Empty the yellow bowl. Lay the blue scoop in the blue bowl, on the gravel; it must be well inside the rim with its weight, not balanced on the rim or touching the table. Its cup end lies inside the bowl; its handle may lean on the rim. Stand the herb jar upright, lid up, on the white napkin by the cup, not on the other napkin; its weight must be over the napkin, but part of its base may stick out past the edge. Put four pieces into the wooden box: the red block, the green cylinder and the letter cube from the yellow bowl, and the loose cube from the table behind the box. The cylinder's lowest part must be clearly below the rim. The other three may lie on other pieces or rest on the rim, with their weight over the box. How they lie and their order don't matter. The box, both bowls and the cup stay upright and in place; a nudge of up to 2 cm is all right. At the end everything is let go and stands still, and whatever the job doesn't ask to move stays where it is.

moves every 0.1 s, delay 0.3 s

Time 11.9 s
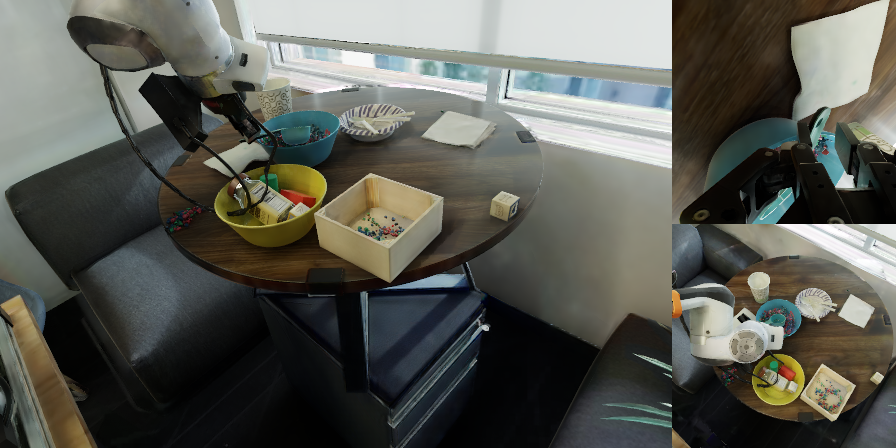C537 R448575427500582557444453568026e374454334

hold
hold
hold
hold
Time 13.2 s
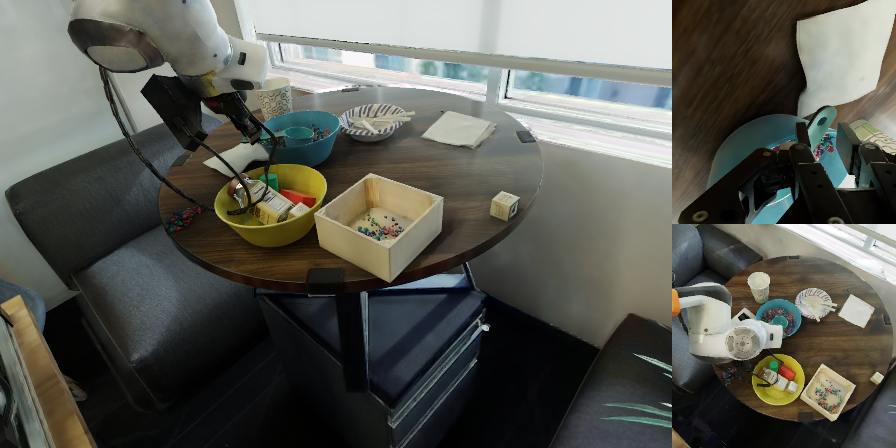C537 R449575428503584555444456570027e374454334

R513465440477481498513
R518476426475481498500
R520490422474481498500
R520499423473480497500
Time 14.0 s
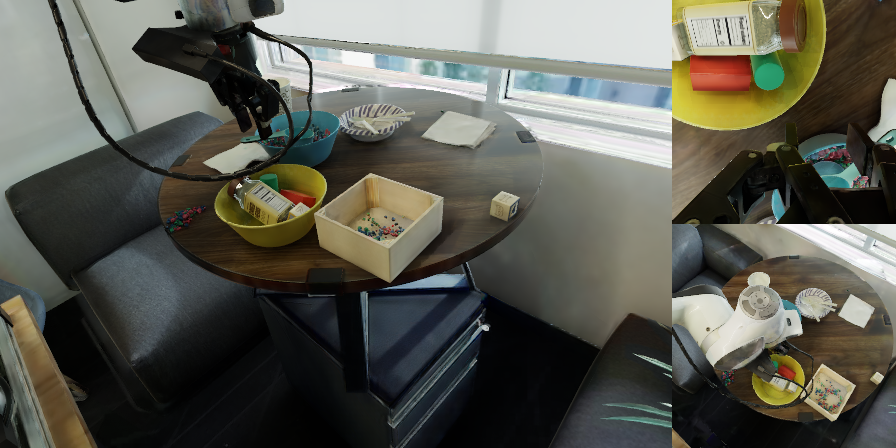C537 R460564400501599515421491560042e372452324

R499517494495494503500
R499512497498496502500
R499506498499496502500
R499503499500497501500
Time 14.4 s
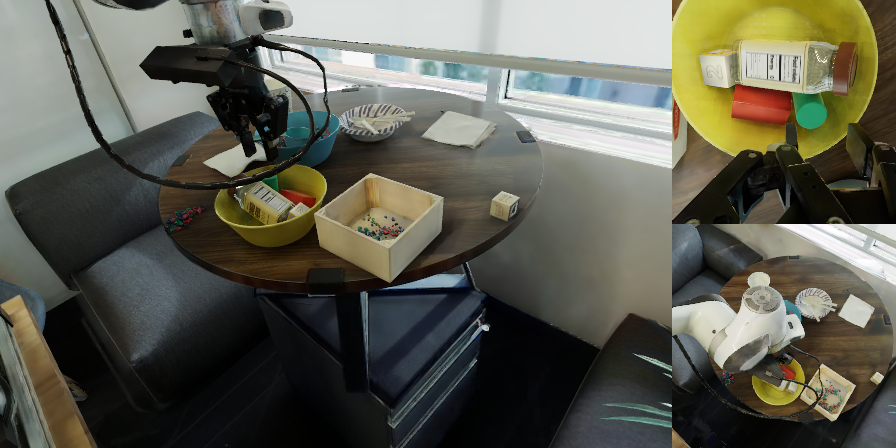C537 R461570392502600501415501553042e374453326

R500501500500497501500
R500500500500497501500
R500500500500497501500
R500503499500497502500
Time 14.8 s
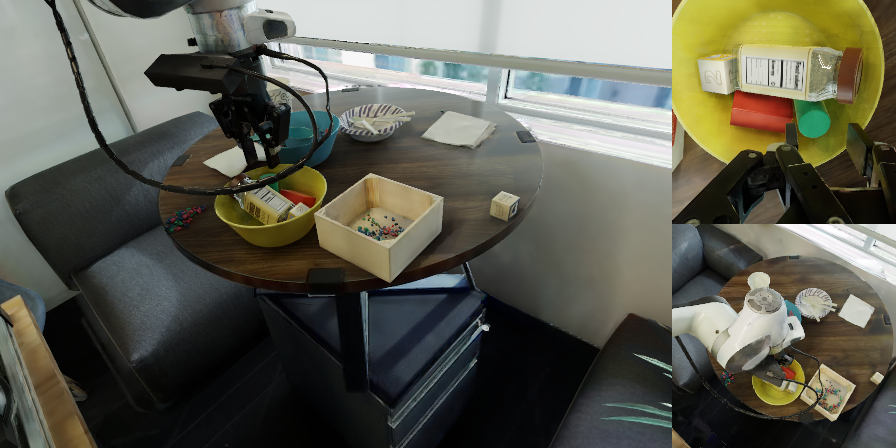C537 R461572391501600500415501552042e375453328

R500507498500498502500
R500508498
R499510499
R499510501
R499510502
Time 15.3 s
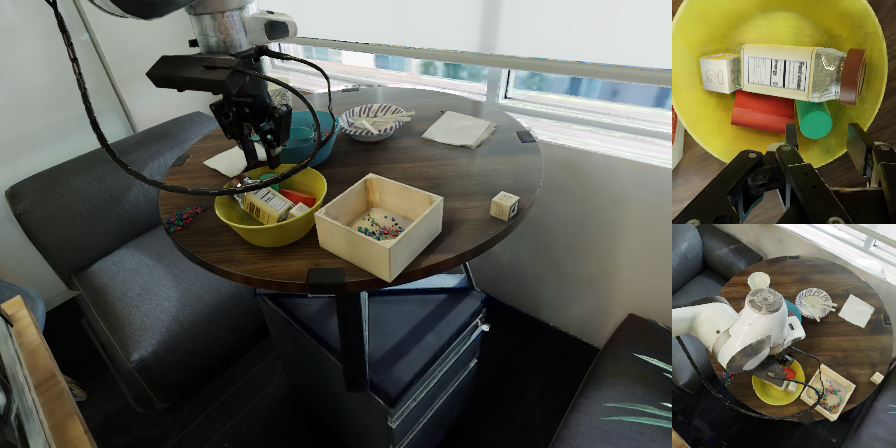C537 R461573391501600499414501551042e375453328

R500510502
R499511502
R499511502503500501500
R498511502503500502500
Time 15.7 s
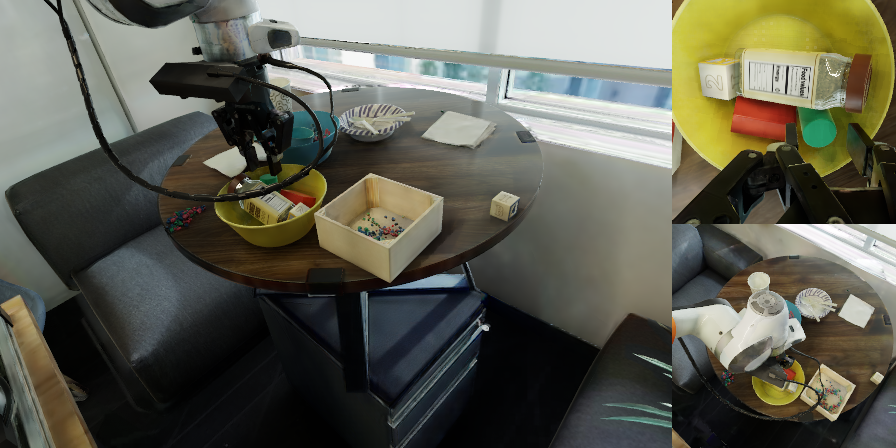C537 R461575390500600498414501551042e376454329

R497512502503500502500
R496511503503500502500
R496511503503500501500
R496512503503500501500
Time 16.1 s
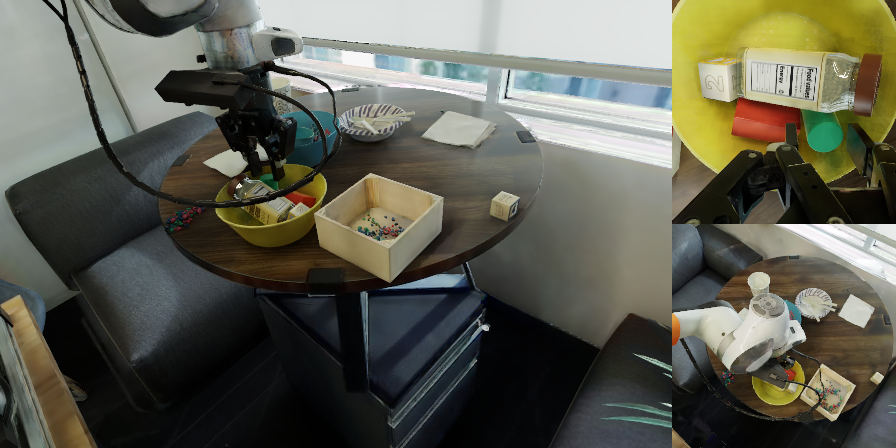C537 R462578390500600497414501550042e378454331

R496511503503500501500
R495509502503501502500
R495506502504501502500
R495504502504501502500
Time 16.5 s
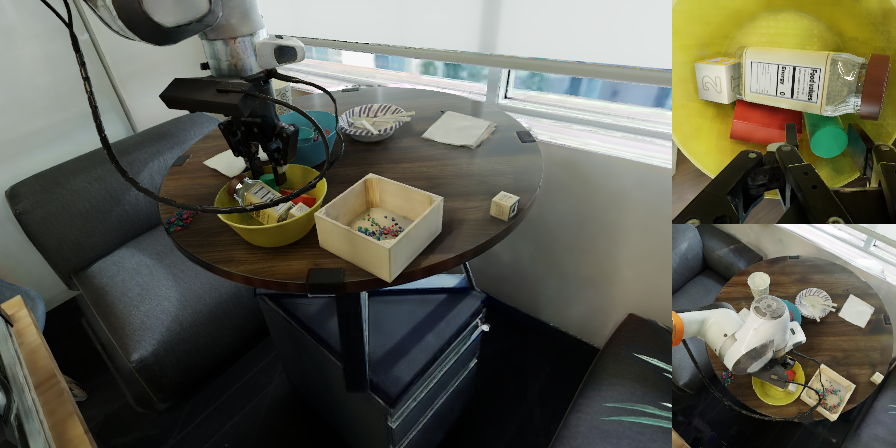C537 R462581390500600497413502550042e379455332

R496502502504500501500
R495502502503500501460
R495502502503500501460
R495502501503501501461
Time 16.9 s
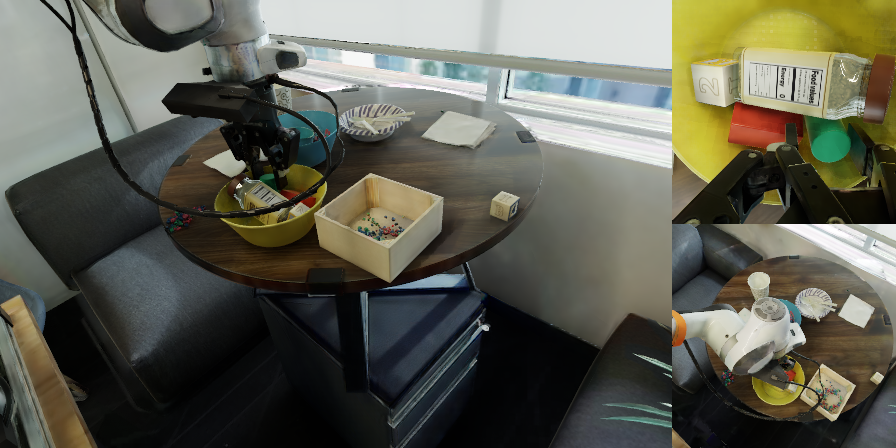C537 R462582390500600497413501550042e379455333

R496501500502500501471
R496501500501500501471
R496501500501500501471
R496501501
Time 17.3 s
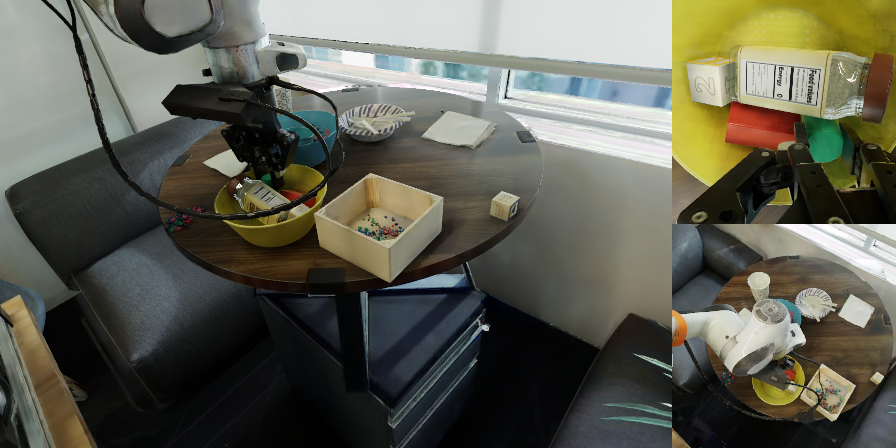C537 R462582391499600499414500550029e379455333

R496501501
R496501501
R497501500
R500500500
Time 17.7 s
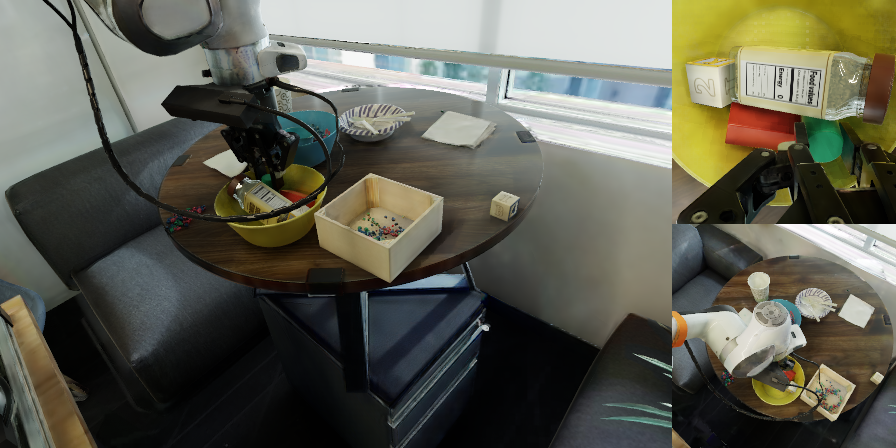C537 R462582391499600501414499550029e379455332

R500500500
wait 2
R500486504
R501471508
R501452510500505500490
R502436509500510499490
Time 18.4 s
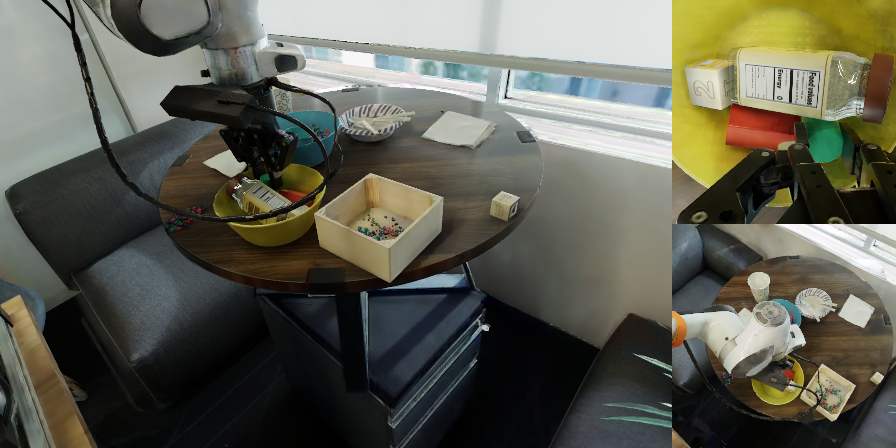C537 R462582391499600501414499550029e379455332

R510426500499523499490
R517423489498533498490
R535440472497539497490
R551458458496541497490
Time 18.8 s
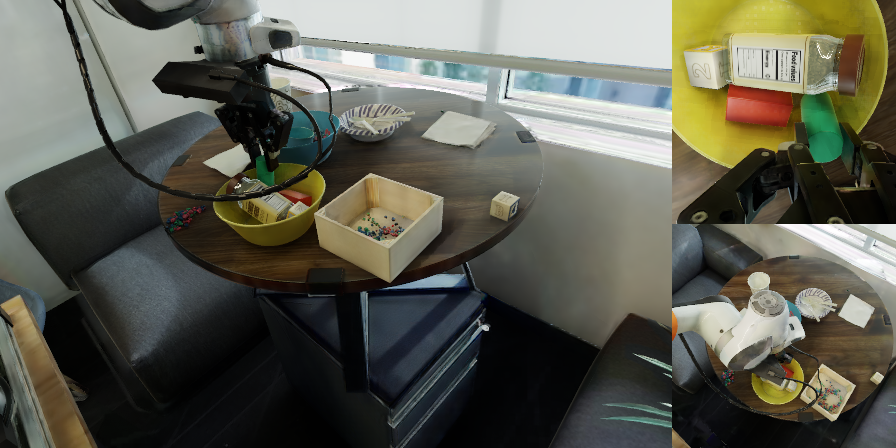C537 R461573395499600503416497554029e376454329

R563477447496541497490
R570489443495541498490
R573495444494540499490
R574497448494540499490
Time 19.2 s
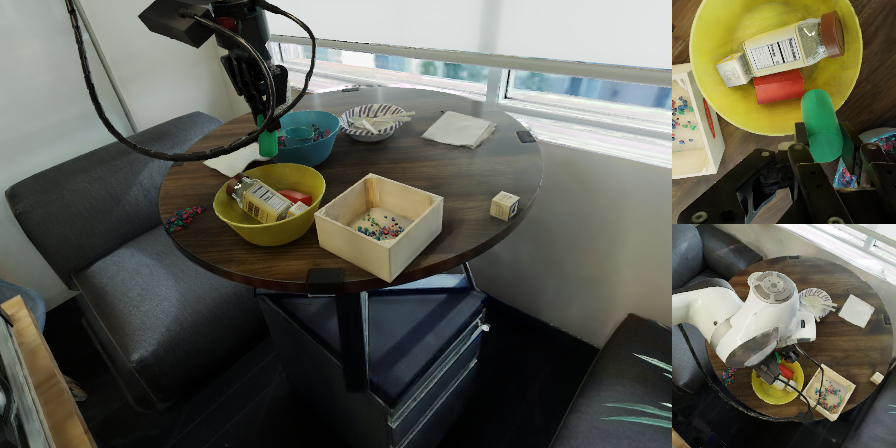C537 R469556390502600506440496580029e373452323

R575498450495540499490
R574498452496540499490
R567509458496541499490
R560519463497543500490
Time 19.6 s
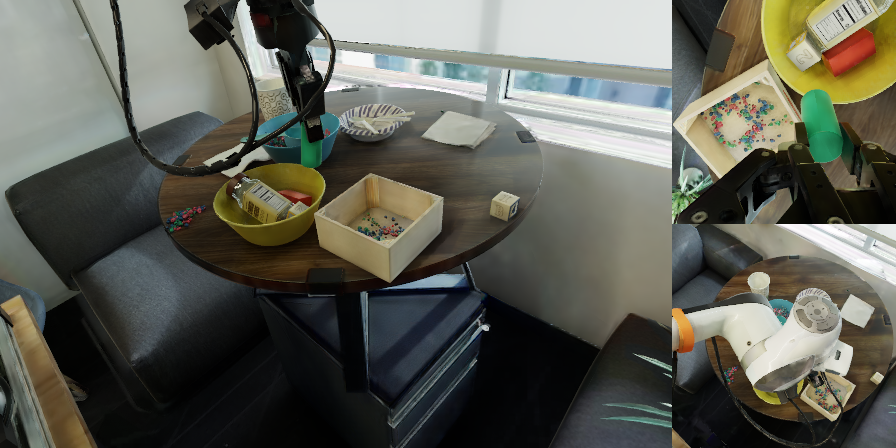C537 R485555376506600505470497595029e377453324

R544531476497537500490
R532538486497531499490
R523528494497520498490
R517514498497512498490
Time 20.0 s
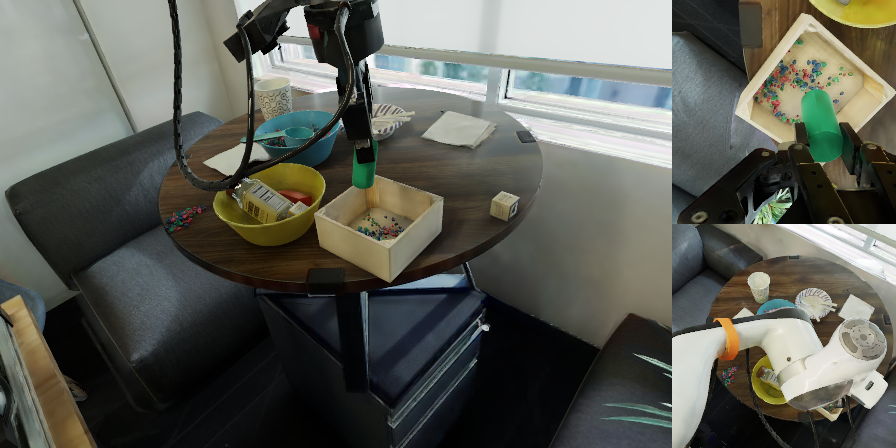C537 R503559361508600501514498599029e387457329

R514501498498507498490
R512493499498505498490
R511490499499504498490
R511491498498503499490
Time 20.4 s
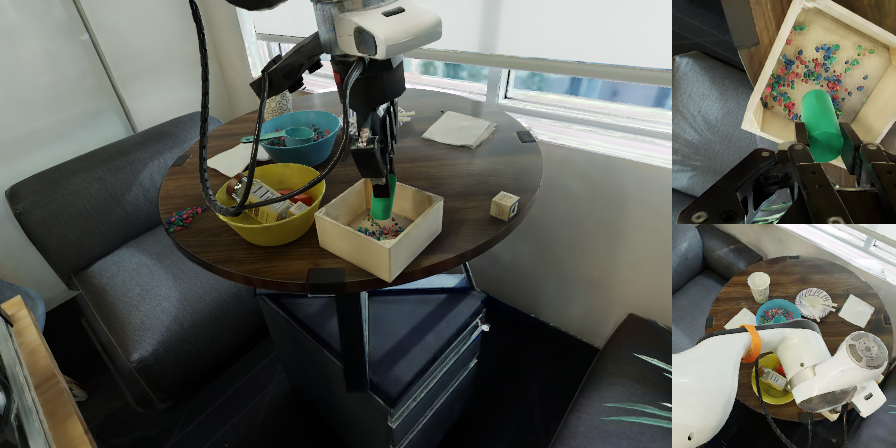C537 R507569359507600498531499595029e393461333

R509501498498502499490
R505512498
R501522498
R501527499
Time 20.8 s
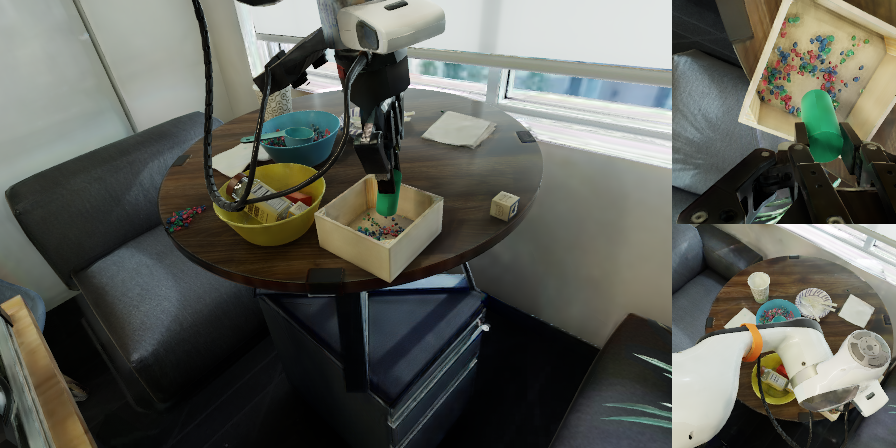C537 R509568359509600498534498594029e394461334

R502529500
R501529500
R499528500
R498526500
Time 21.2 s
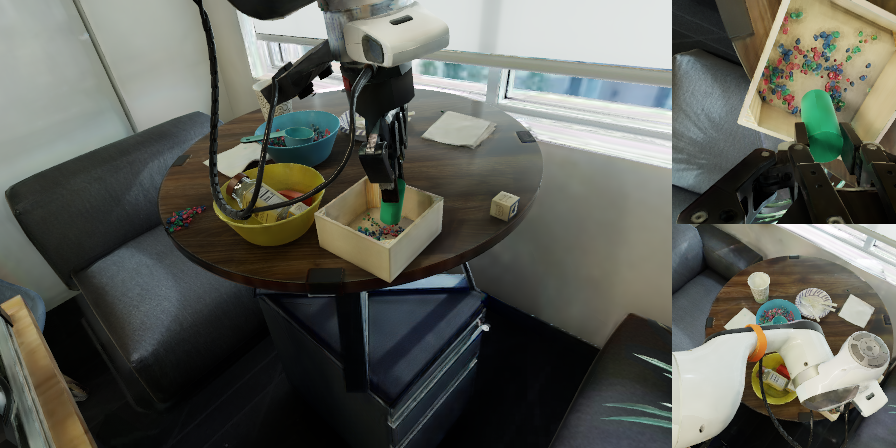C537 R510572359508600497535500594029e395463335

R497522500
R497519501
R497513501
R497508502
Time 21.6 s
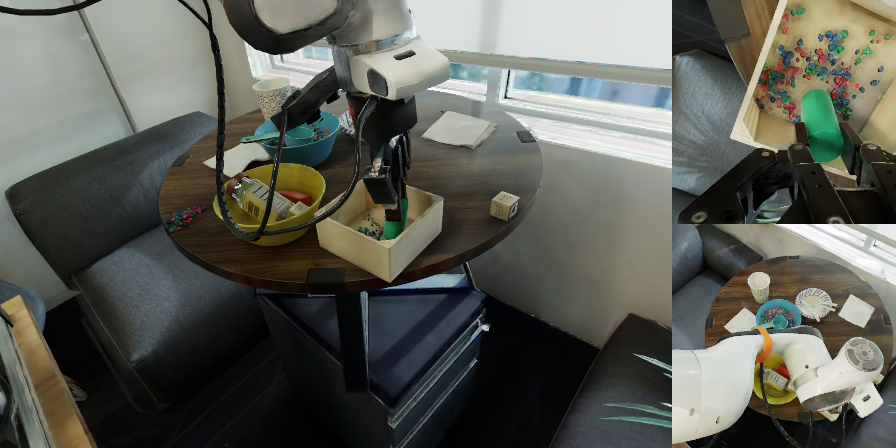C537 R510580358508600496536501593029e398465338

R497505502
R496504502
R496504502501498500514
R496504501501498500510
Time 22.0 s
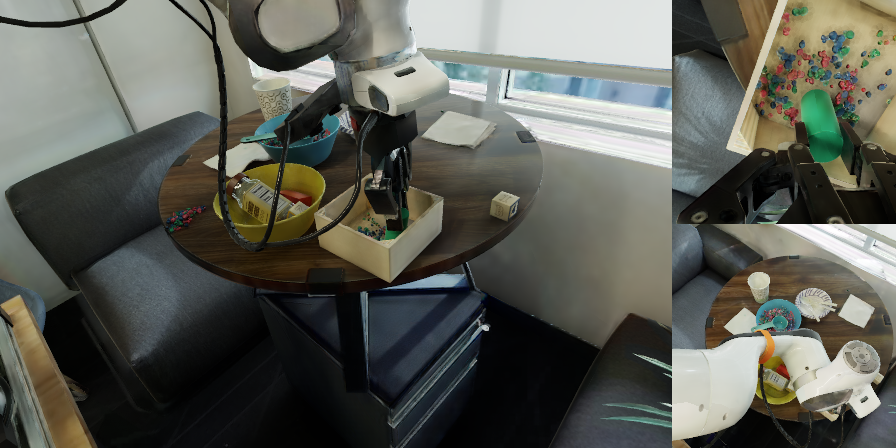C537 R511583358509600495536501593029e399467339

R496504501501498500510
R497503500
R498501499
R499498498
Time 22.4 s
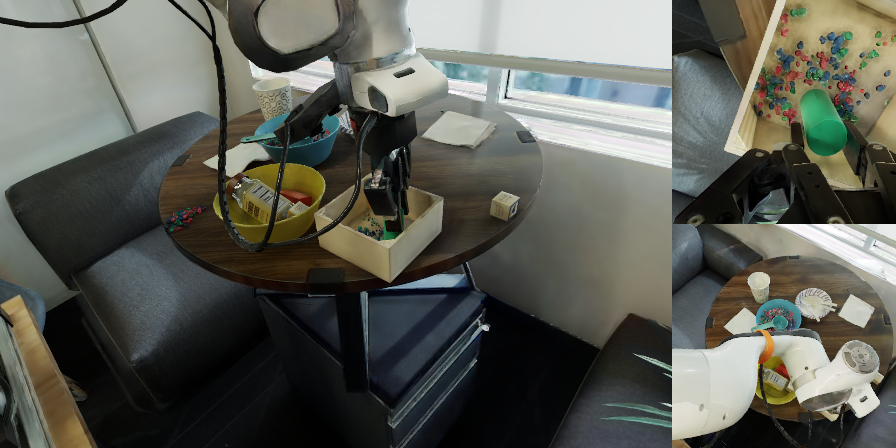C537 R510583359509600496536501593037e399467339

R500497499
R500497500
R499497501
R499497501
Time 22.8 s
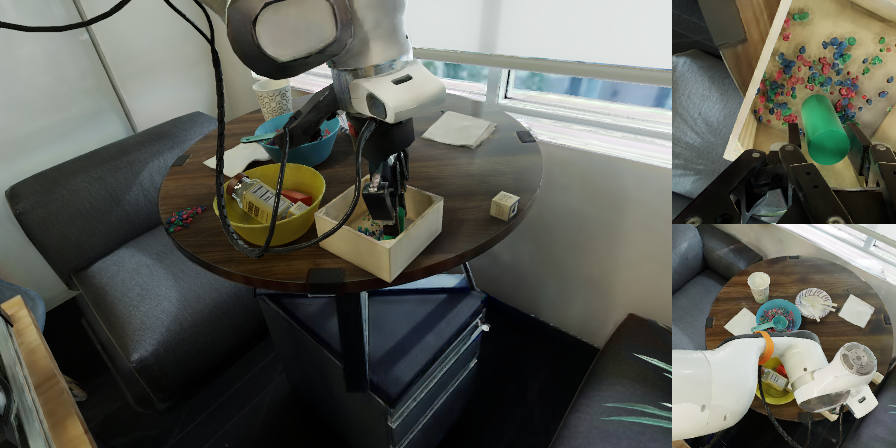C537 R510584359509600496535501594039e399467339

R499498500
hold
hold
hold
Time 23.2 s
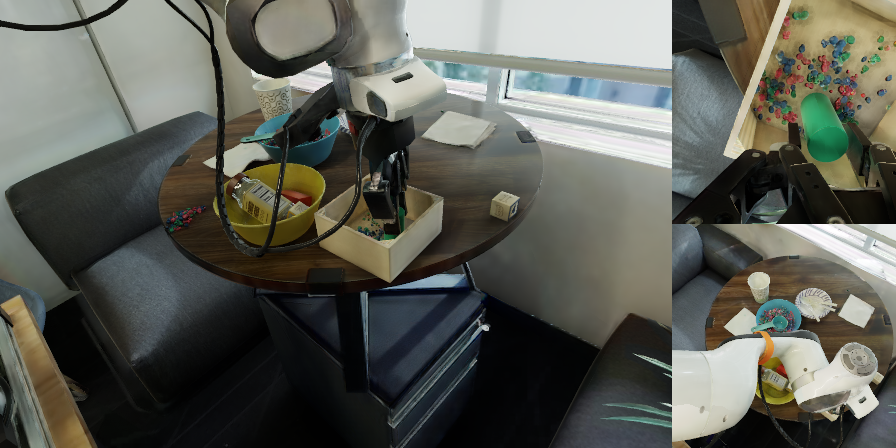C537 R510584359509600496535500594039e399466338

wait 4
R499486500
R497472501
R489453504498503497524
R481440506496505493524
R461447514494507490522
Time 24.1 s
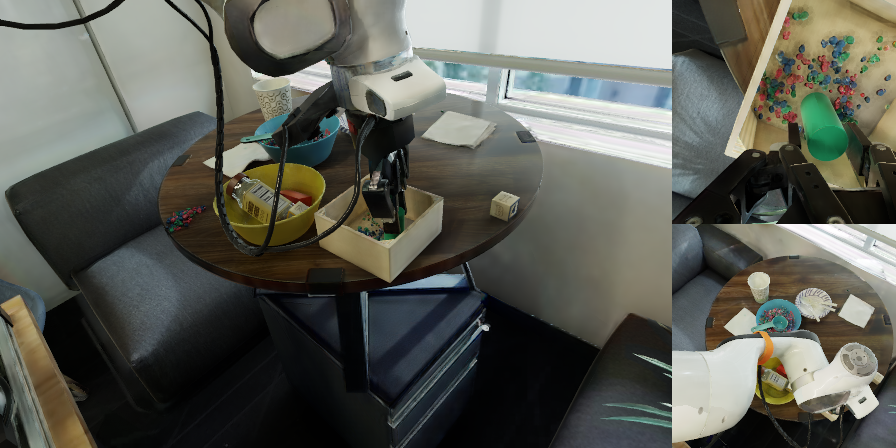C537 R510583359509600497535500594039e398465338

R440462520493508489512
R425481525493508489500
R421493527495507488500
R422498527496507487500
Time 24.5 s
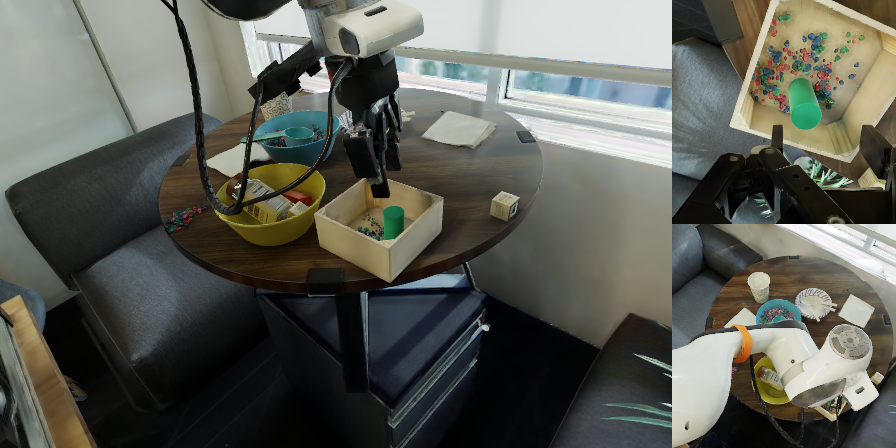C537 R506568362516598494538499593062e390460333

R424499527497507486500
R426498527497507486500
R428497528497507486500
R429498527497507486500
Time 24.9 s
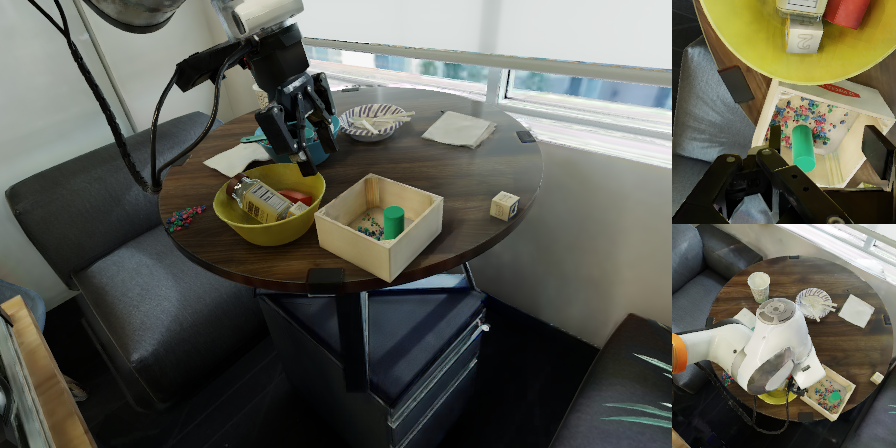C537 R484565372525596485543502590063e376453324

R431498524496508486500
R449507515495508486500
R468516507495508486500
R490518498496507489500
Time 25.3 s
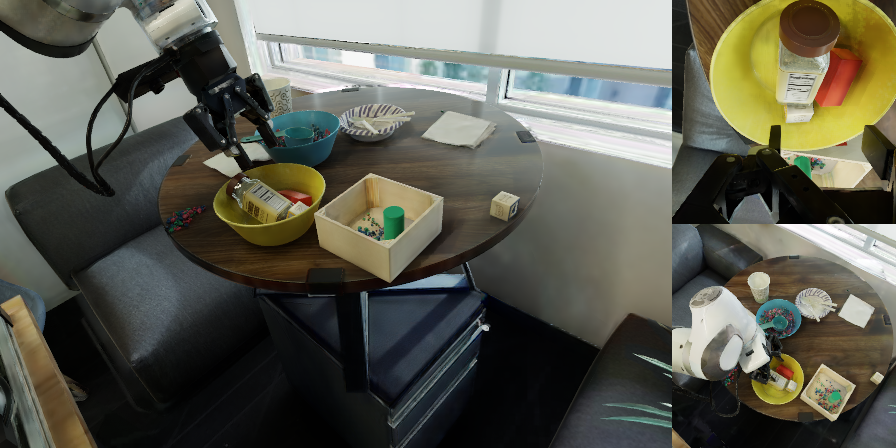C537 R461565383536592481548499588063e366451318

R504516494497505493500
R511512495498504496500
R514510497499503497500
R514507499499502497500
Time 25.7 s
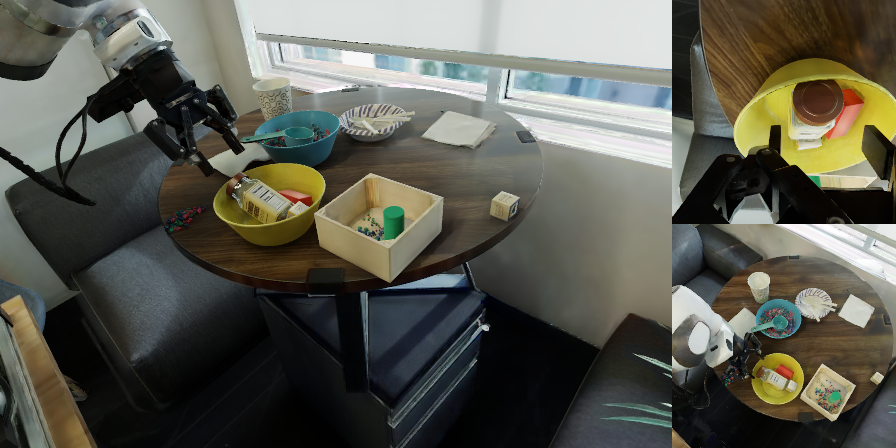C537 R449568386544587477552497585063e362450317

R513505501499502497500
R512503502500501497500
R512502503500501497500
R512501503500501497500
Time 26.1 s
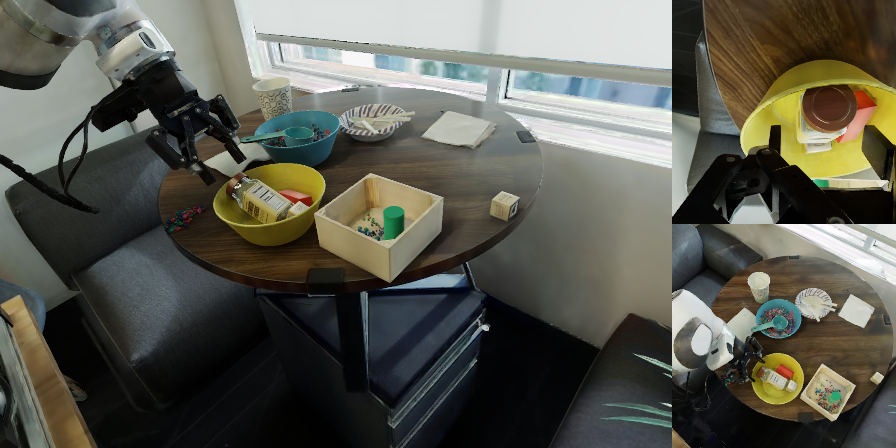C537 R449571384544586474554498584063e363450318

R512501503500501497500
R511502504
R508502504
R505502504
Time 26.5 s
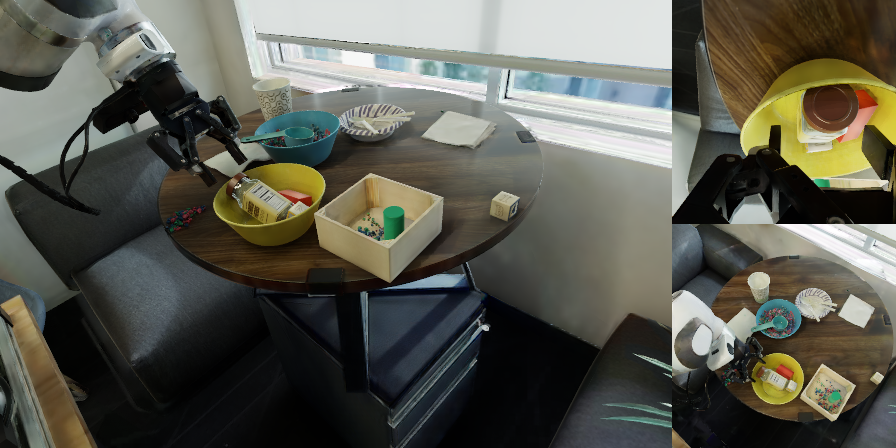C537 R450572384545585474554498584063e364450319

R502501503
R500500502
R498499501
R498499500
